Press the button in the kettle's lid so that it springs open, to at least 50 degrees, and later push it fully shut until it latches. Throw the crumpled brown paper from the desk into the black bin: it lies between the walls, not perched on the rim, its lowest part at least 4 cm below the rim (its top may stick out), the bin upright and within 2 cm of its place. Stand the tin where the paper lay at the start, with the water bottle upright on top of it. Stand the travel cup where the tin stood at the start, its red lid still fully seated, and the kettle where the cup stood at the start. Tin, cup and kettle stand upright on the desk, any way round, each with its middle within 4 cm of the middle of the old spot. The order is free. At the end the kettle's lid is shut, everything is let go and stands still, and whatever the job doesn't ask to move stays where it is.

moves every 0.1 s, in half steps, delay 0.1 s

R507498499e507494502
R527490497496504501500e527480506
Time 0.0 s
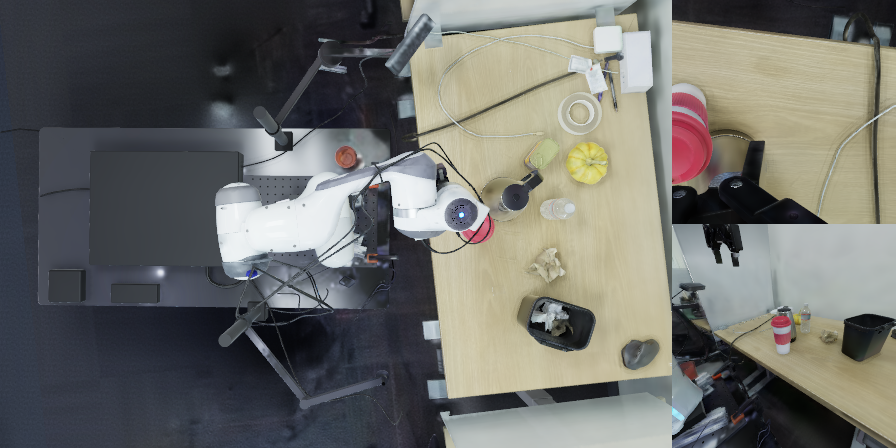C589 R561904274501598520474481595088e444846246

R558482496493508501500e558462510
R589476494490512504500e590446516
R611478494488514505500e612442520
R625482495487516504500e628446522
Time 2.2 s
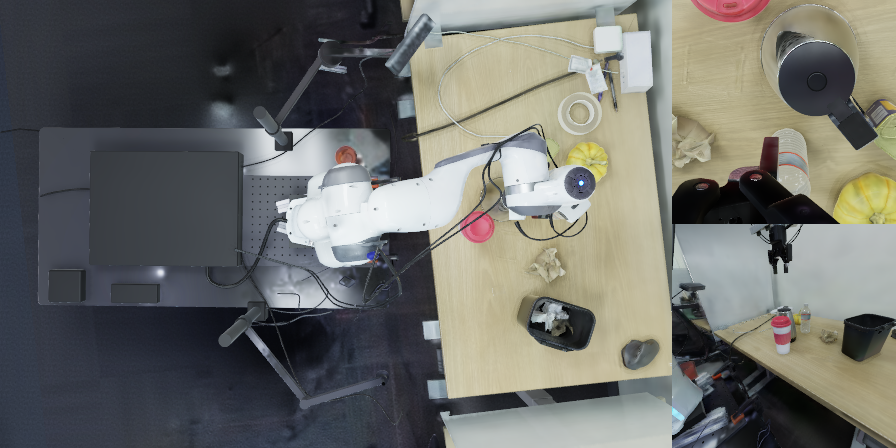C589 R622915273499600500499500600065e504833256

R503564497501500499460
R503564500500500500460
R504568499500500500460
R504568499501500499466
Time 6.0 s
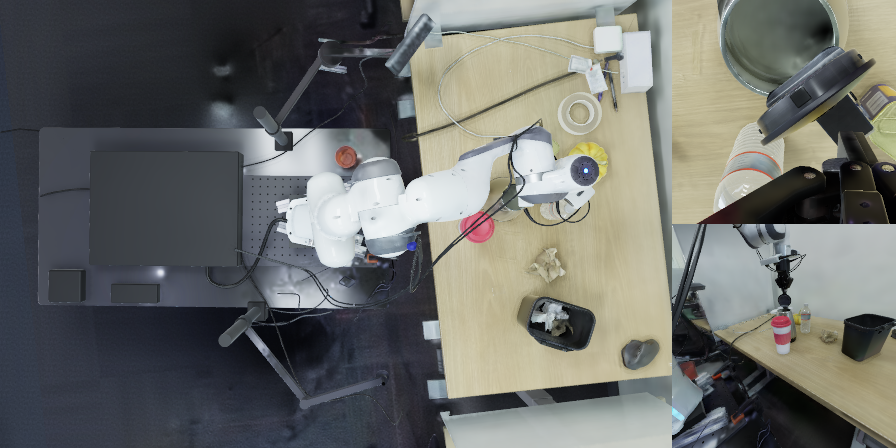C589 R632938280499600500499500600000e518838259

R451510461
R454524464
R458530463
R463540468
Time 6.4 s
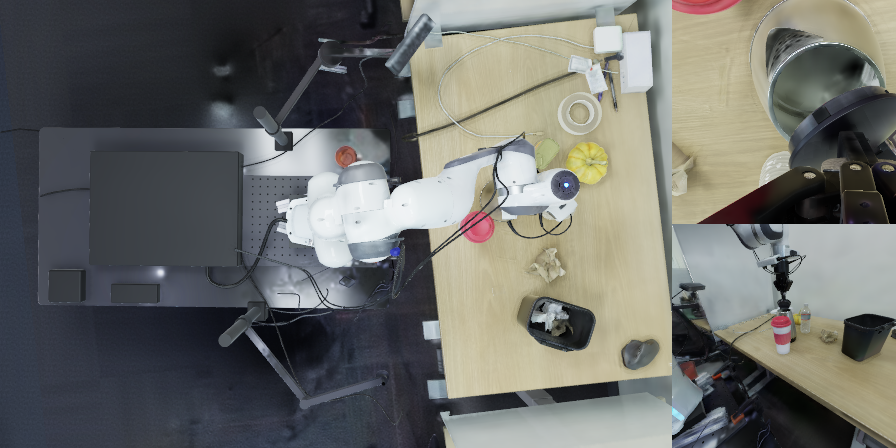C589 R624941273500600500499500600000e512835257

R467546473
R482544486
R492538494
R500526500
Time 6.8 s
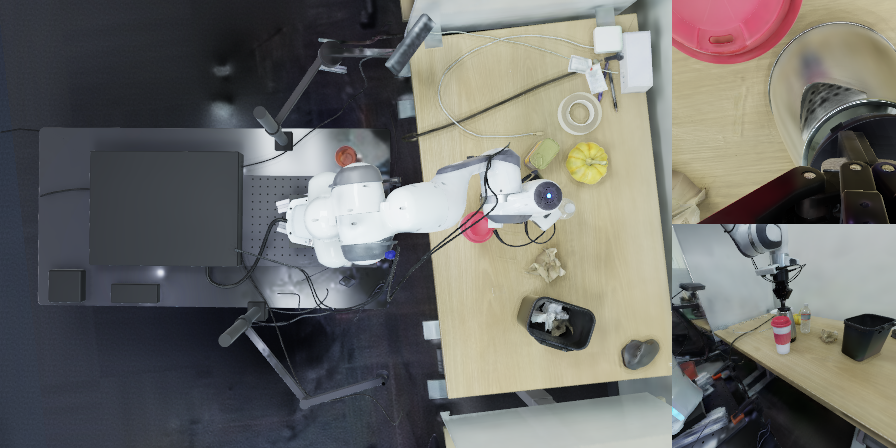C589 R618950268500600500499500600000e509834256

R501524501
R504514502
R503508500
R503466500
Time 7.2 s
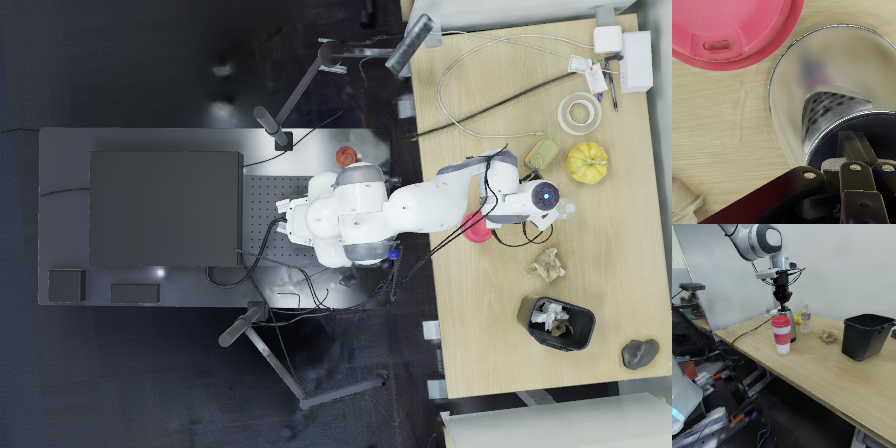C589 R618952268500600500499500600000e509834256

R503422500
R499386501
R496388501
R500448500
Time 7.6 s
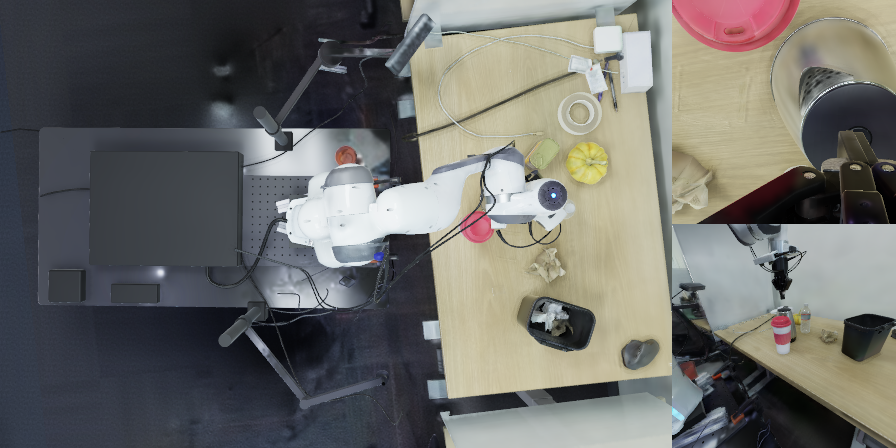C589 R618933268501600500499500600000e504833255

R503492500
R503512500
R506504500
hold
